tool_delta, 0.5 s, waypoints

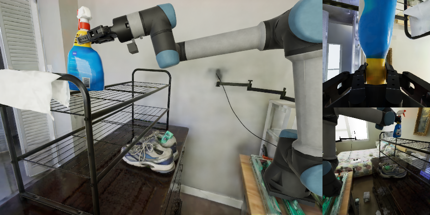R -254 -65 558, -95 31 -6, 6 0 -100, 30. Camera 447, 1 26 96, 100 -5 0

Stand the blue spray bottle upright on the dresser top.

R491503490500499500470
